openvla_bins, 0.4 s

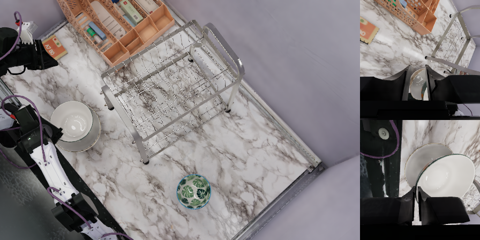R -436 56 1447, -15 -10 98, 59 -81 0, 5. L -453 -207 1450, 60 -28 75, 79 13 -59, 35. Camera 1592, 0 -25 -97

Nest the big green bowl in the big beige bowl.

125 129 145 134 128 127 0 128 128 128 128 128 128 107
